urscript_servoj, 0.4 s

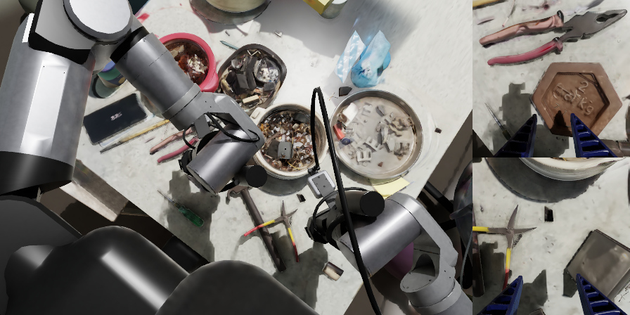R joints -54 -49 57 -119 -61 86 -79, 295 -102 106, 5 17 -98, 90 -43 -3, 55. L joints -82 53 -97 -124 70 80 -60, 233 194 88, 0 30 -95, 81 -55 -18, 37. Camera 163 44 889, 15 12 -98, 61 -79 0
servoj([-0.9414, -0.8482, 0.9952, -2.0716, -1.0680, 1.5016, -1.3795]) # right
rq_move(119) # right
servoj([-1.4317, 0.9319, -1.6992, -2.1637, 1.2252, 1.3981, -1.0549]) # left
rq_move(165) # left

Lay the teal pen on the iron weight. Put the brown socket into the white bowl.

servoj([-0.8258, -1.0498, 1.0131, -2.2312, -1.0654, 1.4000, -1.5795]) # right
rq_move(117) # right
servoj([-1.4191, 1.0633, -1.6631, -2.1016, 1.2149, 1.3203, -0.6830]) # left
rq_move(161) # left
